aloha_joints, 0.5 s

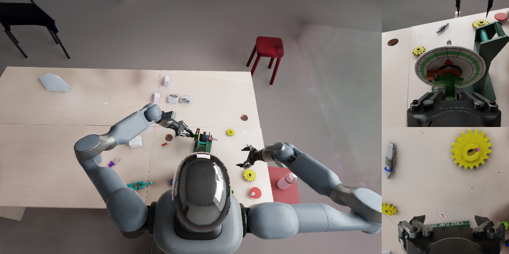R joints 43 4 -99 113 -134 18 36, 386 -248 101, 26 53 -80, -92 39 -4, 94. L joints -16 -48 61 -80 -38 7 55, 513 17 117, -3 -70 -71, -98 17 -12, 18. Camera -116 27 1247, 52 0 -85, 2 -100 1
[-0.276, -0.837, 1.064, -1.389, -0.668, 0.119, 0.965, 0.17, 0.749, 0.068, -1.720, 1.970, -2.332, 0.312, 0.621, 0.91]

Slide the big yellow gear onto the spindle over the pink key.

[-0.276, -0.837, 1.064, -1.389, -0.668, 0.119, 0.965, 0.00, 0.723, -0.104, -1.744, 2.005, -2.432, 0.359, 0.650, 0.91]
